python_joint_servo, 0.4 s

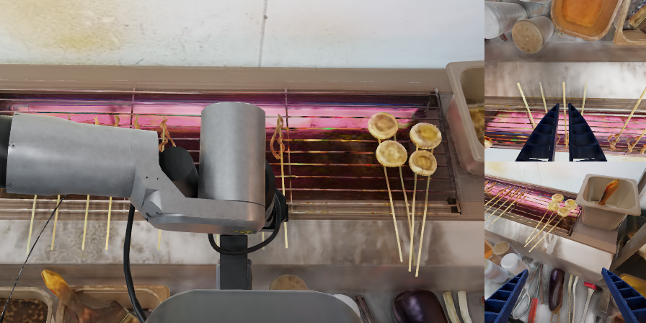R joints 62 -49 -69 -129 56 -57 43, 243 -411 290, 74 33 -59, 40 -92 -1, 102. L joints -114 38 -87 -102 -85 -72 0, 361 -31 211, 21 -5 -98, -1 100 -5, 12. Camera 16 -4 1043, 47 -4 -88, -1 -100 4
right.servo_j([1.077, -0.851, -1.199, -2.255, 0.970, -1.003, 0.746])
right.gripper.move(0.102)
left.servo_j([-1.995, 0.666, -1.516, -1.772, -1.488, -1.254, -0.005])
left.gripper.move(0.012)

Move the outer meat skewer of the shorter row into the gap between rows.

left.servo_j([-2.021, 0.456, -1.496, -1.551, -1.475, -1.252, -0.001])
